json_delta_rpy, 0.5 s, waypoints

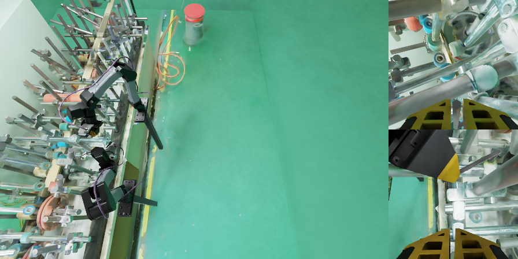R 200 -25 1052, 12 54 -83, 99 -4 12, 0. L 206 50 987, 75 -55 -37, -21 34 -92, 6. Camera -406 389 2034, 1 -42 -91, -100 -2 0

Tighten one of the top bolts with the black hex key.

{"right": {"position": {"x": 0.2, "y": -0.2, "z": -0.1}}, "left": {"position": {"x": -0.9, "y": 1.8, "z": -0.1}, "rotation": {"roll": 0.0, "pitch": -0.1, "yaw": 0.0}, "grip": 0.00}}
